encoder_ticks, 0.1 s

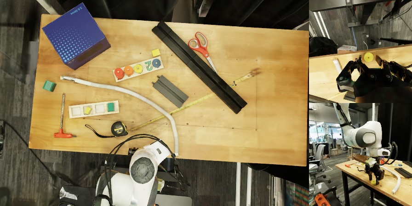R joints -6 4 1 -156 0 160 0, 404 -36 13, 0 0 -100, 9 100 0, 54. Camera 547 -51 1023, 6 1 -100, 12 -99 0
1982,2089,2054,274,2046,3872,2043,54

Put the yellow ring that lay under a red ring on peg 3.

1982,2089,2054,274,2046,3872,2043,14
